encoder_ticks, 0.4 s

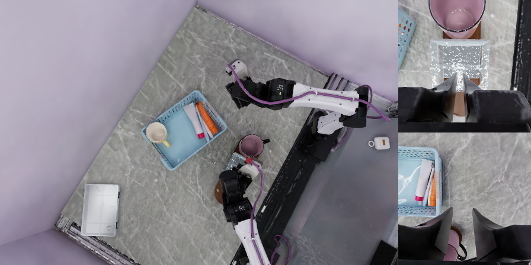R joints 20 92 88 -55 23 34, 369 -220 208, 58 -20 -79, -34 -94 0, 37. L joints -42 84 57 -28 30 36, 211 20 120, 3 -71 -71, -100 -3 -1, 13. Camera 337 130 1233, 8 -15 -99, -86 -50 1
2281,3096,3047,1421,2313,2431,37,1567,3009,2693,1733,2389,2461,13

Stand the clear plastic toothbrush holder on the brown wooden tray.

2281,3096,3047,1421,2313,2431,38,1562,3022,2695,1735,2372,2447,0
